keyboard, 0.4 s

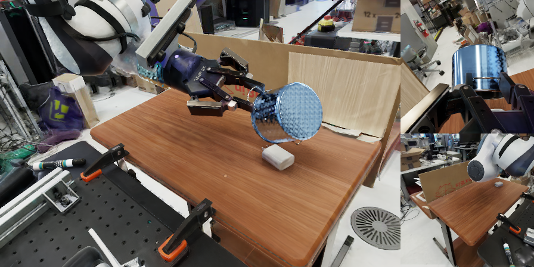R 64 211 419, 82 21 -54, -57 44 -69, 37. Camera 358, -6 55 83, 99 12 0

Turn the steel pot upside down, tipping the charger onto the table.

> a39 r5 w30 k11 j6 x37
